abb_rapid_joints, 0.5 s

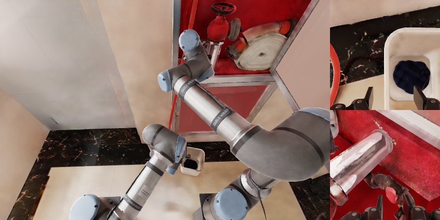R joints -59 -94 -91 -48 53 169, 693 -219 1069, 72 -26 -64, -22 79 -58, 32. L joints -126 -170 -95 13 94 -23, 441 -175 249, 29 -13 -95, -24 -97 6, 60. Camera -87 -44 1570, 62 0 -79, -3 -100 -2
T_ROB_R: MoveAbsJ [-59.2,-94.4,-90.7,-47.7,53.5,169.0], vmax, fine, tool0;
T_ROB_R: g_MoveTo 32.4;
T_ROB_L: MoveAbsJ [-126.3,-169.7,-95.0,12.6,93.7,-22.5], vmax, fine, tool0;
T_ROB_L: g_MoveTo 59.5;

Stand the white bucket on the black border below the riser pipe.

T_ROB_R: MoveAbsJ [-59.2,-94.4,-90.7,-47.6,53.5,169.0], vmax, fine, tool0;
T_ROB_R: g_MoveTo 32.0;
T_ROB_L: MoveAbsJ [-125.4,-179.4,-83.8,11.2,93.4,-21.6], vmax, fine, tool0;
T_ROB_L: g_MoveTo 19.8;
